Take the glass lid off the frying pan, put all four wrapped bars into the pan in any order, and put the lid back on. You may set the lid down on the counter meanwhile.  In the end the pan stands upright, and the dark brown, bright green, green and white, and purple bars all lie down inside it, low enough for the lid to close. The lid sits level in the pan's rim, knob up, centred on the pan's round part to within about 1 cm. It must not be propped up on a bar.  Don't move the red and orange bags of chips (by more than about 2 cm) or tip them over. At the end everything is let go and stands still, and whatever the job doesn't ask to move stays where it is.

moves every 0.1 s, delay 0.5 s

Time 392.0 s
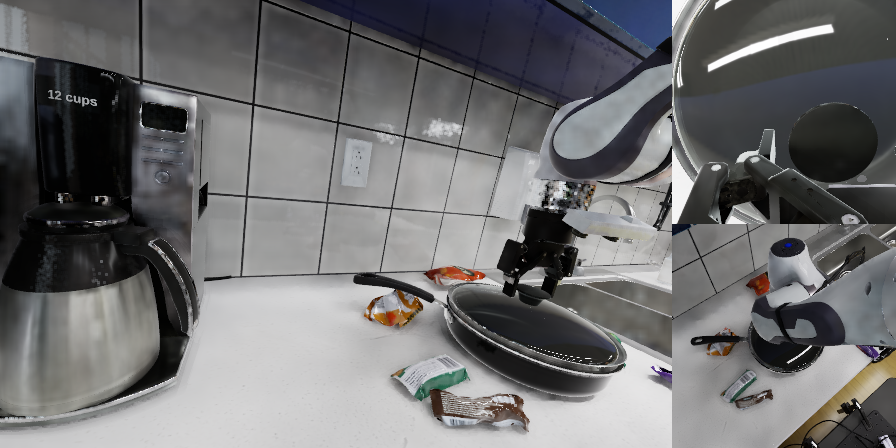C511 R599550368500600501403500477087e624419272

R500499498
hold
R500498499
R500498499
R500498499
R500498499
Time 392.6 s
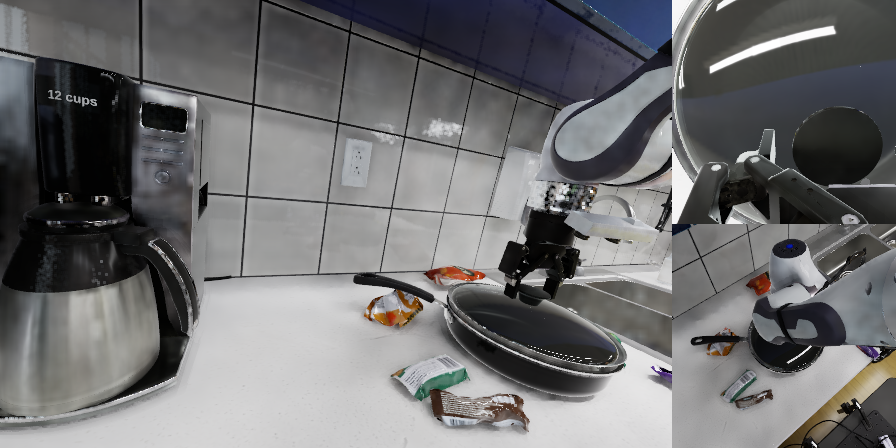C511 R599550368500600501403500477087e624419272

R500498499
R500498499
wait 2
R500499499499500500460
R500500499499500500460
R500500500499500500460
R500500500499500500460
R500500500499500500460
R500501499499500500460
R500501499499500500460
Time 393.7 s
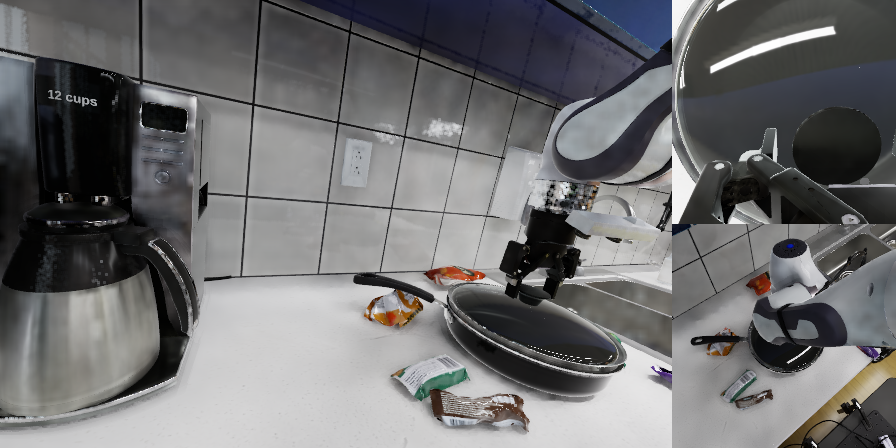C511 R599550368500600501403500477085e624418272

R500501499499500500460
hold
hold
hold
hold
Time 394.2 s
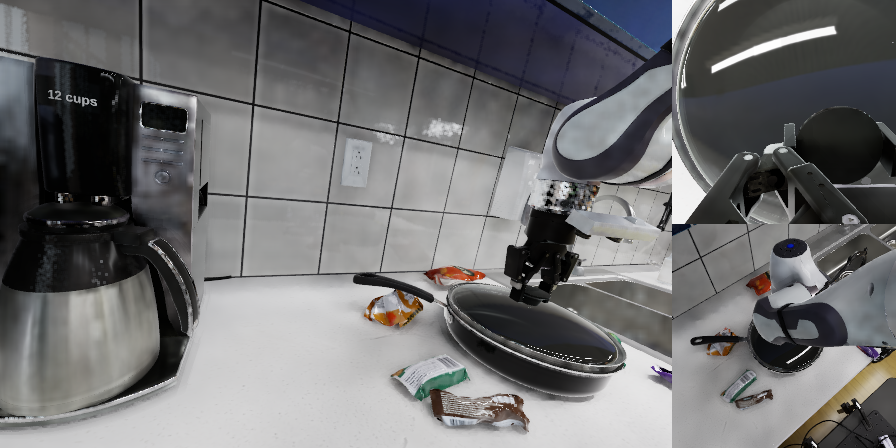C511 R599550368500600501403500477059e624418272

R500497499
R500493499
R498480499
R496466499
R481462498
R467460498
R457464498503501501490
R451472497503502501490
R449479496503503501490
R448483497503503501490
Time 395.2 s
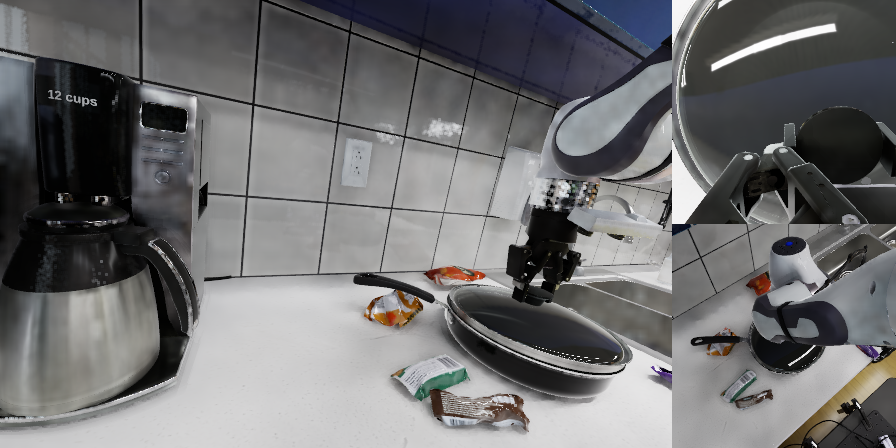C511 R599548366501600498403500476059e624418271

R462485500503503500490
R462486502503503500490
R460487503502503500490
R454487503502503500490
R461489505503503500490
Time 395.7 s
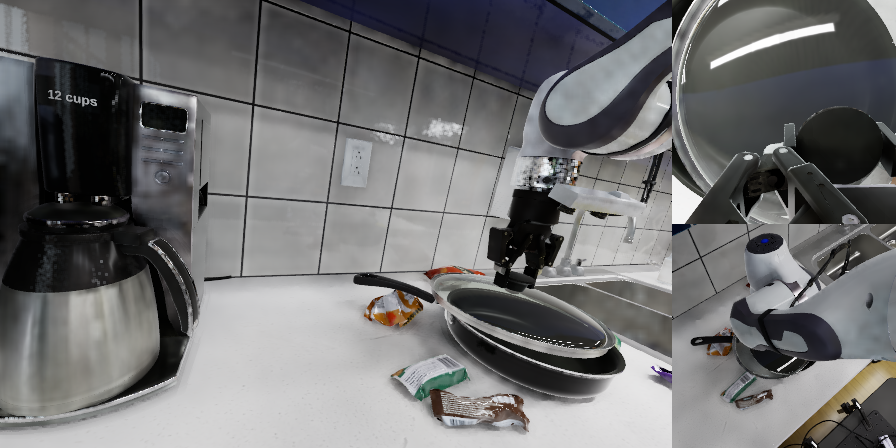C511 R585542362500600498403499474059e622417268

R458490505503503500490
R457491505503503500490
R452491505503503499490
R461490507503503499490
R459490507503502499490
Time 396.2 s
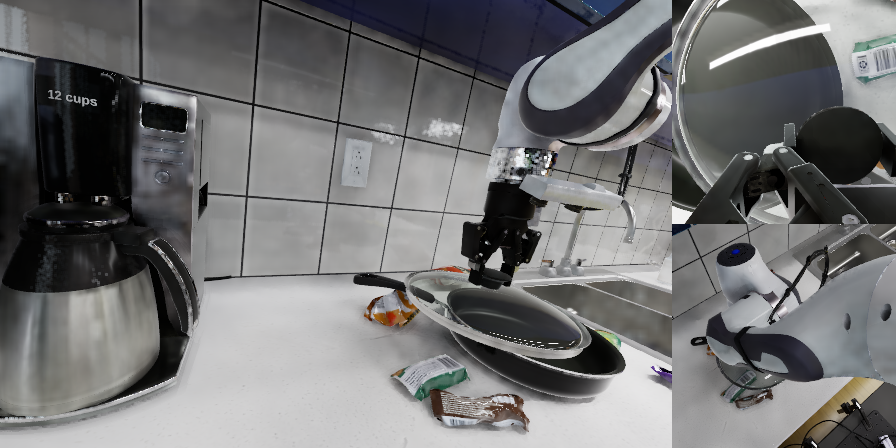C511 R571541358499600498403499474059e619417267

R458490507503502499490
R453490506503502498490
R462491508503502498490
R459491507504502498490
R457492507504503499490
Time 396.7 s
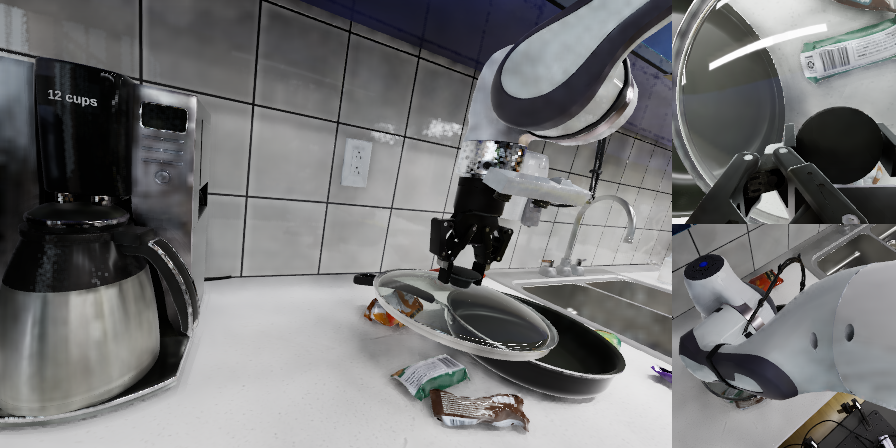C511 R558541355499600498403498475059e616418268

R452491506504503499490
R461491507504502499490
R458491507503502499490
R456491506503502498490
R451491506504503498490
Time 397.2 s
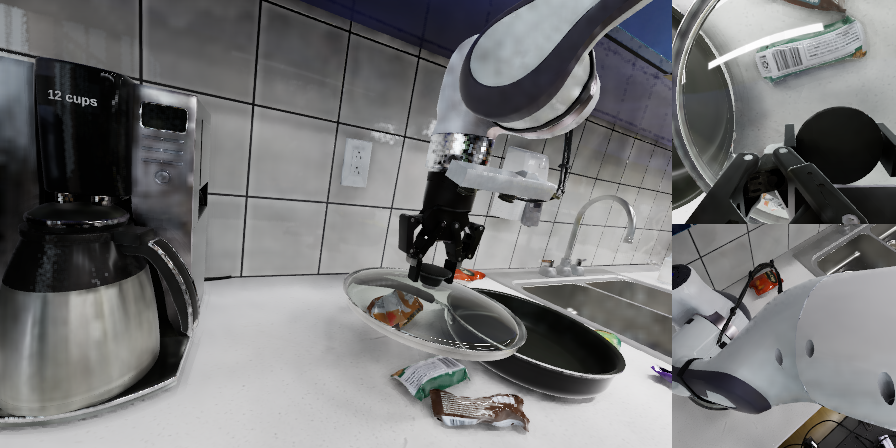C511 R543540351499600497403498475059e611421271

R459492507504503499490
R456492506504502499490
R455492506504502499490
R450491506504502499490
R459491507504503499490
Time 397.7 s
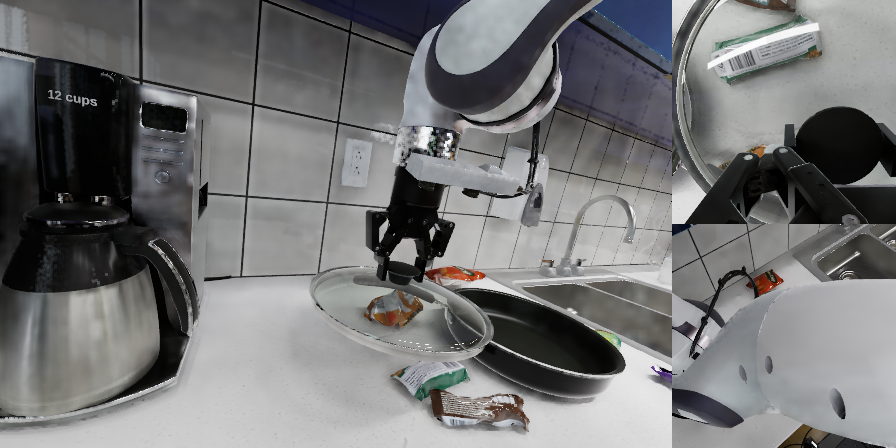C511 R529540348499600497403498475059e606424273

R457496507504503499490
R455500506504503499490
R450503505504503499490
R454515506504502499490
R460526507504502499490
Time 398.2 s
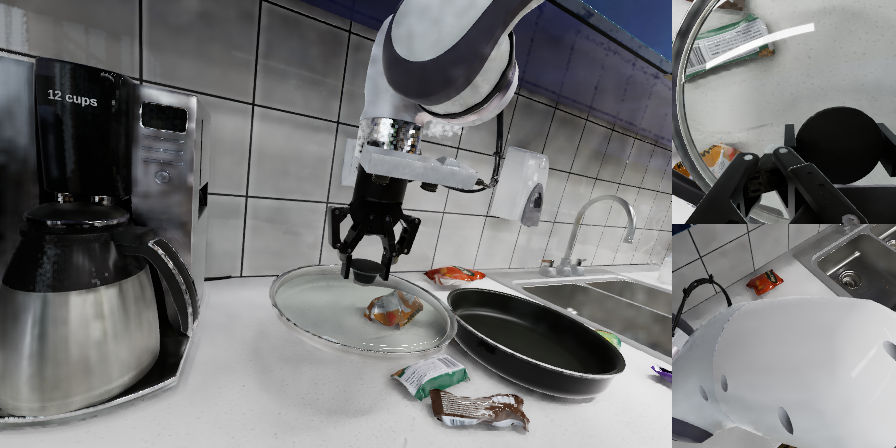C511 R515540345499600497403498475059e600428276

R470528509504502500490
R479530512504503500490
R484527515505503501490
R486523516506503502490
R486513516506503502490
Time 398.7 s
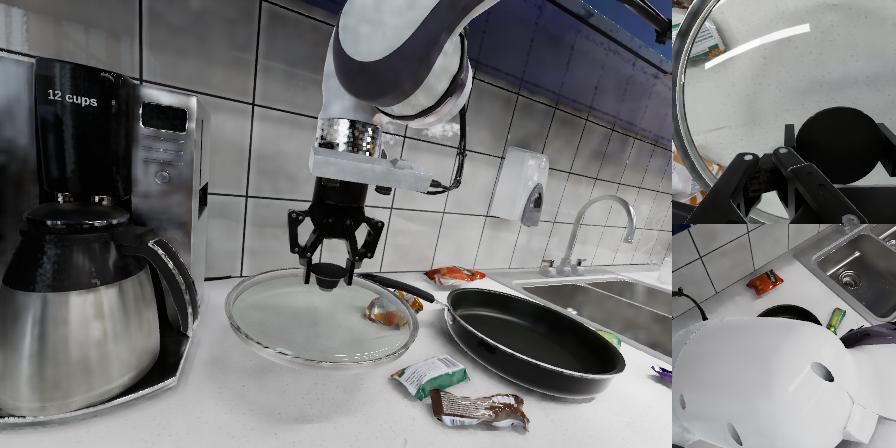C511 R502544342500600497403499475059e592434279

R487509515506502502490
R487506515507502502490
R487505515507502502490
R488505514507502501490
R488504513506502501490
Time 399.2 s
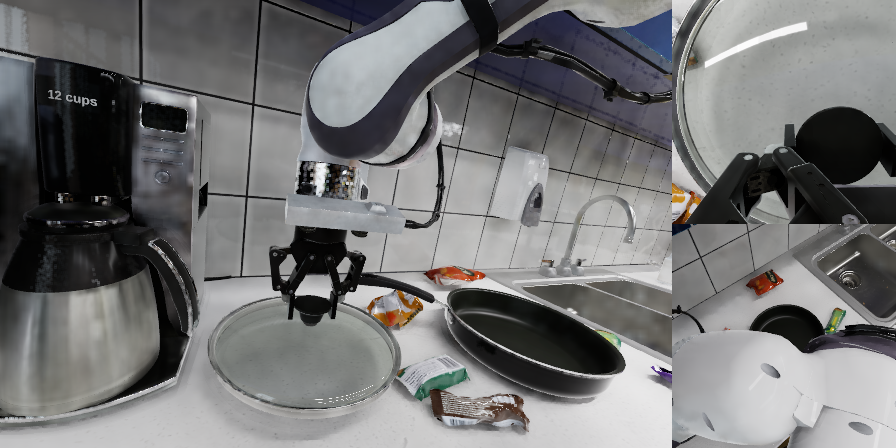C511 R499557341501600495403500475059e587441283

R488503513506502501490
R488504513506502502490
R489506513506502501490
R489506512506502501490
R490504512506502501490
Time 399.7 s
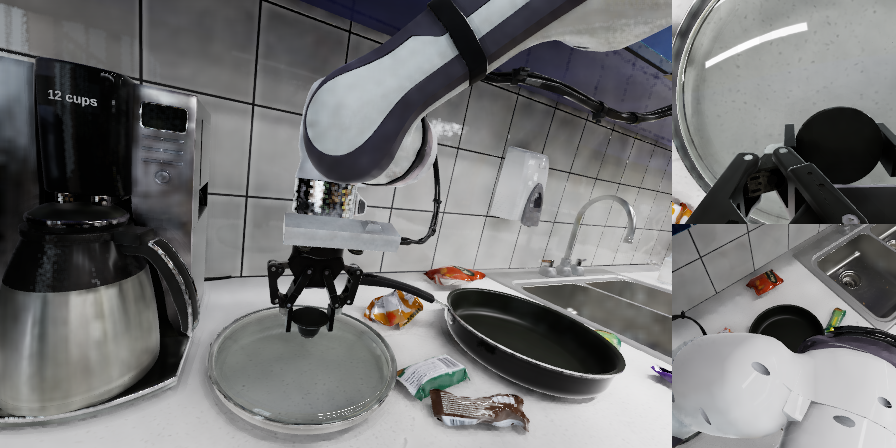C511 R498562342501600495403500475059e586444284

R490502512506502501490
R490502512506502501490
R490502512506502501490
R490502512506502501490
R490501510505502501490
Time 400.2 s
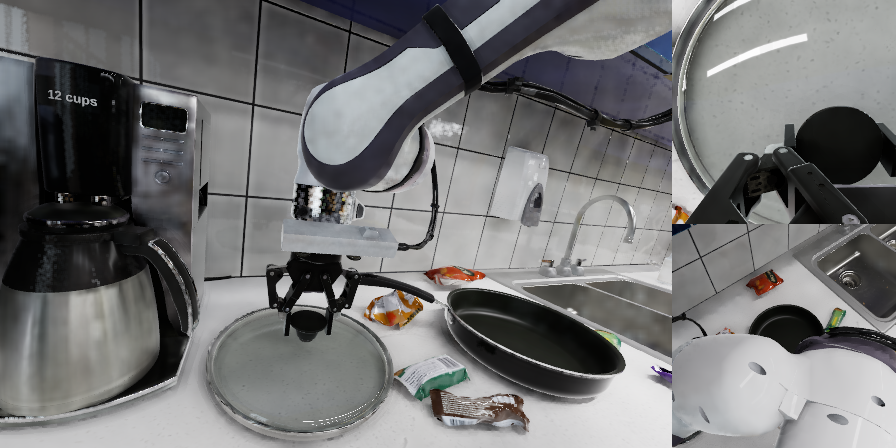C511 R498564342501600495403500475059e585445285

R492501507504501501490
R495501504
R498501502
hold
hold
hold
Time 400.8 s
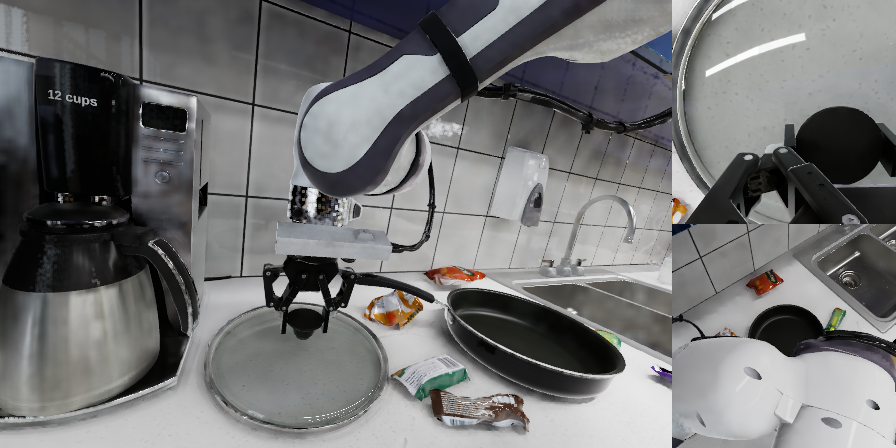C511 R496564344500600499403500476059e584446284

hold
hold
hold
hold
R502501499
hold
hold
R502501499
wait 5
R502500499499500500522
R502500499499500500522
R502499499499500500522
R501498499499500500516
R499488499499500500507
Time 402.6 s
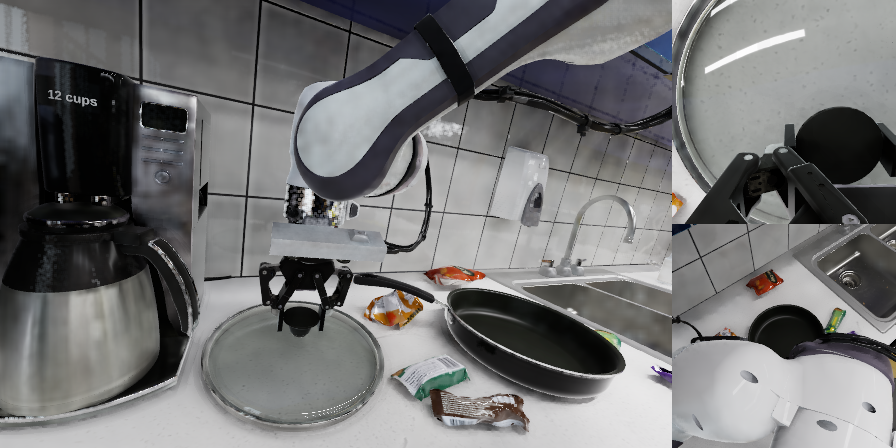C511 R495564345500600501403500477059e584446284

R498478498
R505463495500496501500
R512450492499492500500
R526454486499484500476
R539464479498479498476
